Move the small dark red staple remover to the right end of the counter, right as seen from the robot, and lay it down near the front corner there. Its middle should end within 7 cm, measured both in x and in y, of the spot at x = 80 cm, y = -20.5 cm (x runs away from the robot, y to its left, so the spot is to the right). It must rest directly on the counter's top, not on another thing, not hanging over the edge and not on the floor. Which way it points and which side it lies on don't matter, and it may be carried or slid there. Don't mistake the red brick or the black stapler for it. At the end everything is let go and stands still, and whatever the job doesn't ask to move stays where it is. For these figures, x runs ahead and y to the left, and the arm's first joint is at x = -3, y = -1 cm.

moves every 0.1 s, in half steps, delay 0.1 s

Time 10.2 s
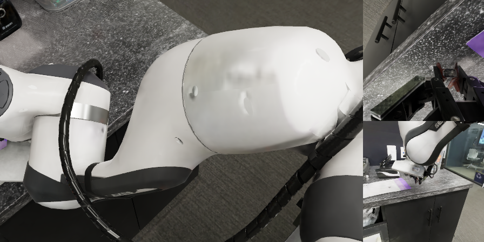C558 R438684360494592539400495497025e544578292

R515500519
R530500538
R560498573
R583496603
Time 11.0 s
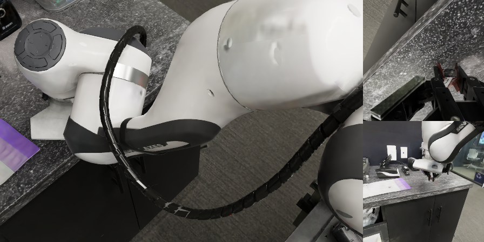C558 R456683383496592539400496499025e551575300

R592500609
R590500609
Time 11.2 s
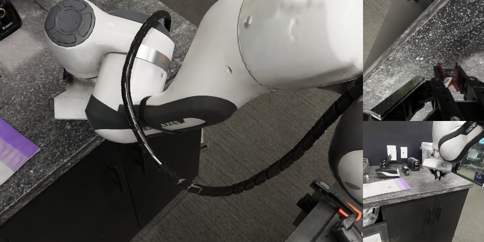C558 R464683392496592539400496499025e555575304

R588504611
R588506613
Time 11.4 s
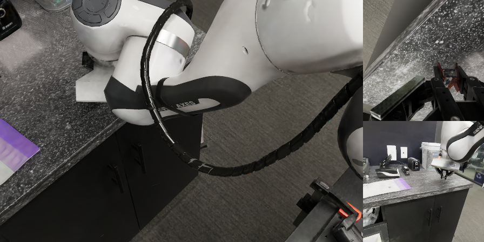C558 R472683401496592539400496499025e558575307

R586514615
R582524619
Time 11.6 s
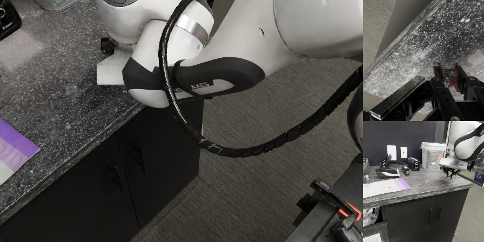C558 R480683409496592539400497499025e562575310

R566536608
R549544599
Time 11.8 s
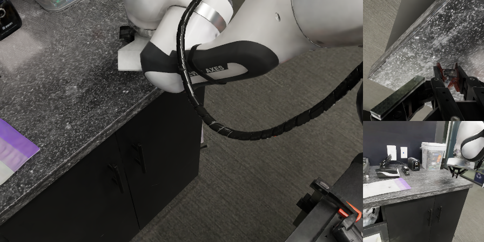C558 R489684417497592538400497499025e565576314

R522548577
R503548558502498504490
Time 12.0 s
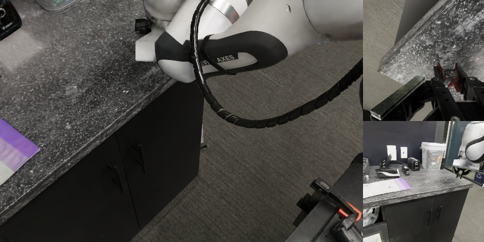C558 R494687423497592538400497499025e567579316

R486540541502498504490
R478534531502498506490
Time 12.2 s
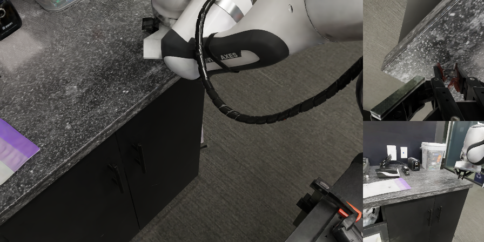C558 R496690425497593538400497499025e567582318

R479524523504498504490
R481520521
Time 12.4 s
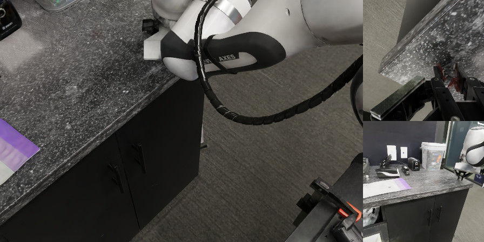C558 R495692425497593538400497498025e567583318

R483514521
R483510519504498504490
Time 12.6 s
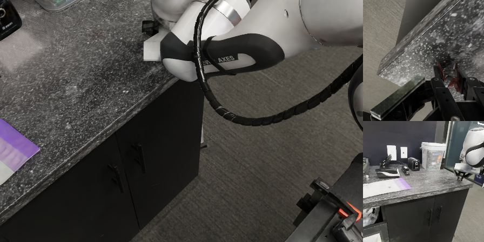C558 R495692425497593537400497498025e567584318

R483510519
R483508519
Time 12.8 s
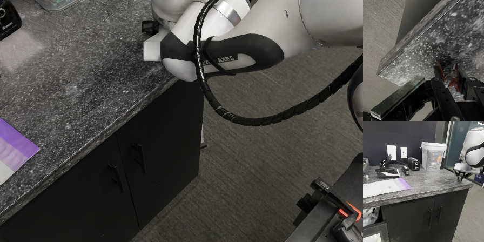C558 R495692425497593538400497498025e567584318

R485510519
R485508517
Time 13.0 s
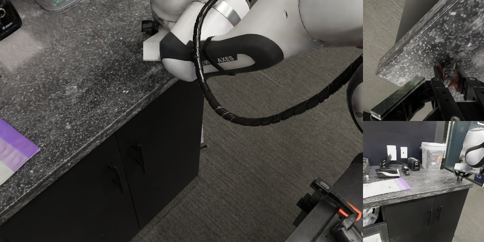C558 R494692426496592538400497498025e566585319

R489506513
R493502510
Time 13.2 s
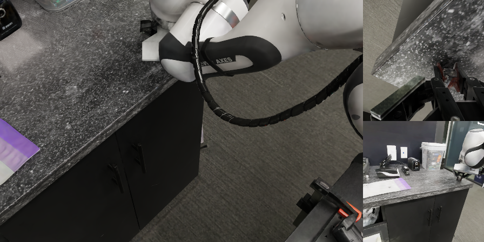C558 R493693427495592539400496498025e566587319

R498500504
hold
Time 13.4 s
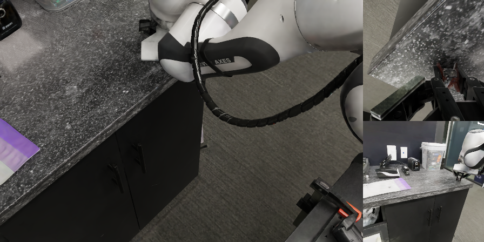C558 R492693428494592539400495498025e566588319

hold
R502498496
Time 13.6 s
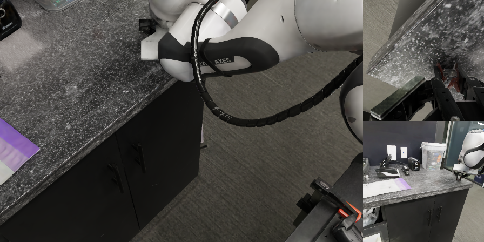C558 R492693428494592539400495498025e566588319

R502498496
R502500496500500500540
R504500498500500500540
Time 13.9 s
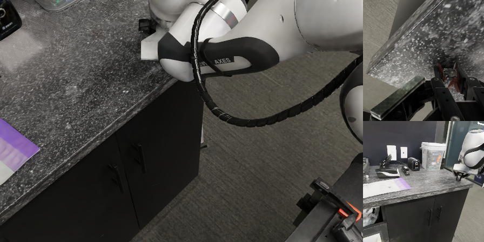C558 R492693428494592539400495498025e566588319

R504500498500500500540
R504500498500500500540
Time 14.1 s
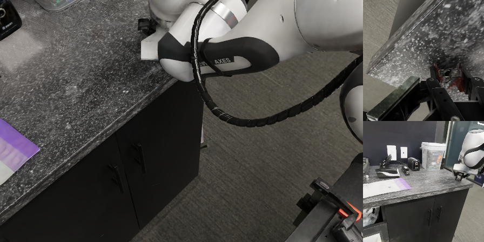C558 R492693428494592539400495498044e566588319

R502500496500500500540
R502502496500500500536
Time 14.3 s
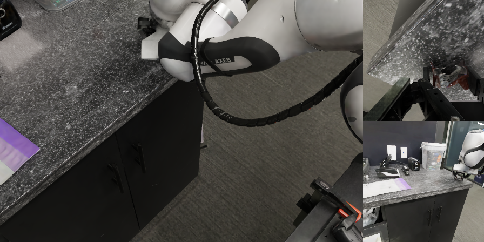C558 R493693428494592539400495498061e566588319

R502480494500500498527
R502458494500500498518
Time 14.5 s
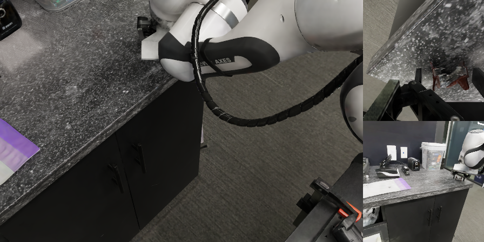C558 R492693428494592539400495498079e566588319

R505420488500500498509
R507390482
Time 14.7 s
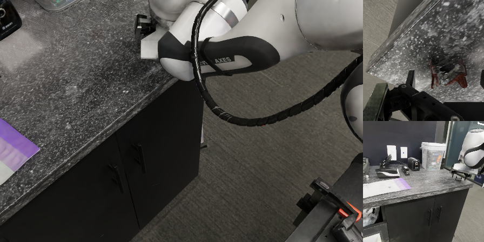C558 R491690429493591540400494497088e567586319

R514384473
R520390463494502496500
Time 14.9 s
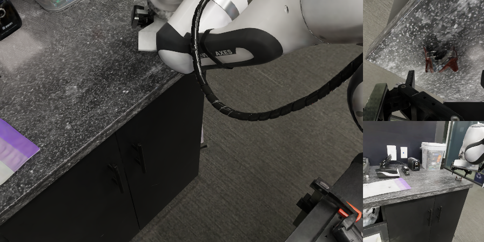C558 R490682429492591542400493496088e567582318

R524418459492502494500
R524442461492502494500
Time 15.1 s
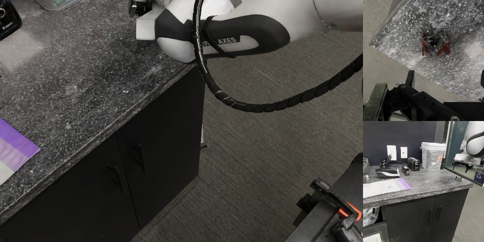C558 R490674428492590542400493496088e568577316

R524468467492502494500
R521486473492502496500
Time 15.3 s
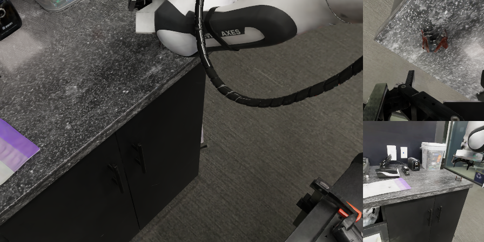C558 R491671427492590542400493496088e569574315

R519496477492504496500
R517498481492504496500
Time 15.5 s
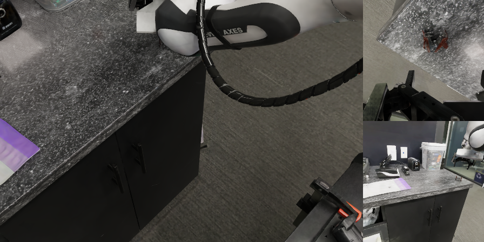C558 R492671426492591541400494496088e570573315

R515496483494504496500
R513492485494504496500
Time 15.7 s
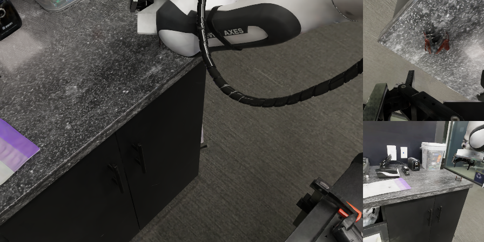C558 R492671426493591541400494496088e570572315

R511490487494504498500
R507492490
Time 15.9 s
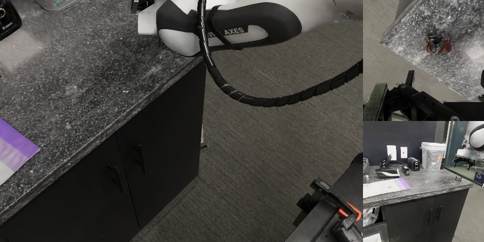C558 R493671425494592540400495497088e570572314

R502494494
hold
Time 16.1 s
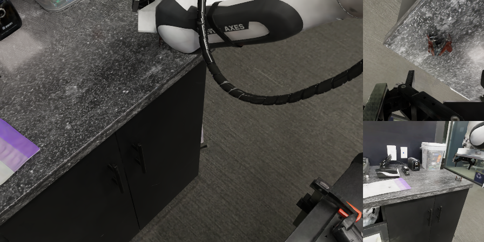C558 R493670424494592539400495498088e570571314

R498504498
R498504500
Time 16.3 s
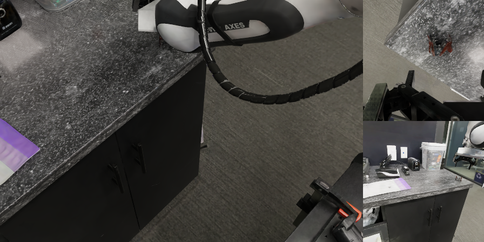C558 R494670424495592538400495498088e570570314

R498504502
R498502504
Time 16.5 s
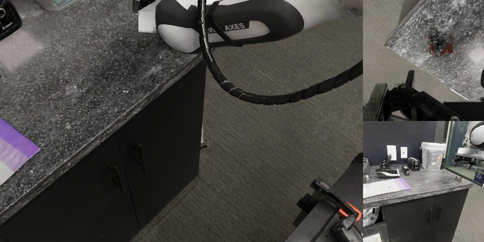C558 R494670423495592538400495498088e570570314

R496500504
R496500504
R496500504
R498500504
R498500506
R500500506
R498500506
R498500506
R498500506
R500500506
R498500504
R498502504
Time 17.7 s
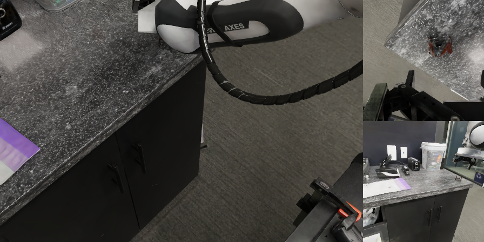C558 R494670424495592538400495498088e570570314

R498502502
R498502502
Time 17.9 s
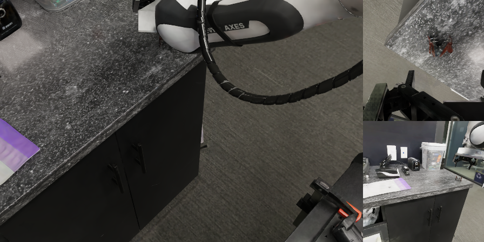C558 R494670424495592538400495498088e570570314

R498502502
R498502502
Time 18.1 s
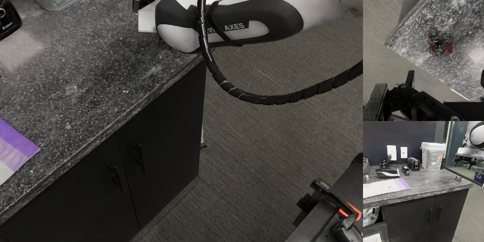C558 R494670424495592538400495498088e570570314

R498502502
hold
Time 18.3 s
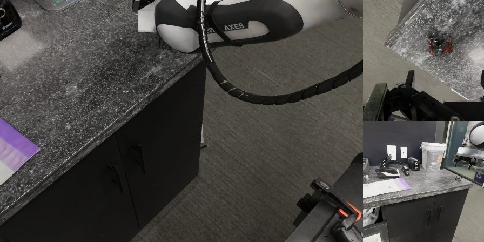C558 R494670424495592539400495498088e570571314

hold
hold
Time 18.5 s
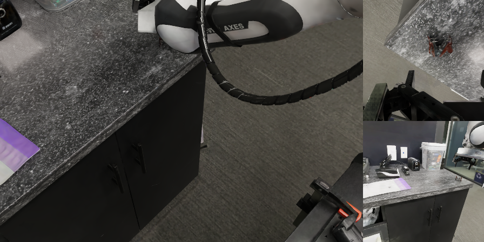C558 R493670424495592538400495498088e570571314

hold
hold
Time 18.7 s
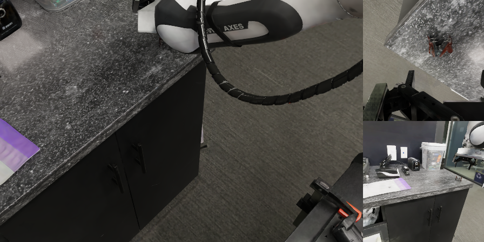C558 R493670424495592539400495498088e570571314

hold
hold
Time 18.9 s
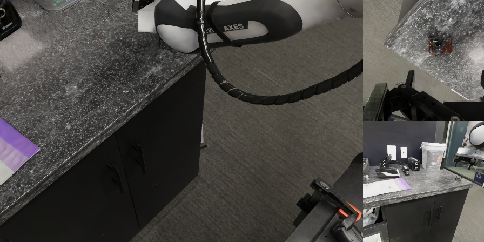C558 R493670424495592539400495498088e570571314

done
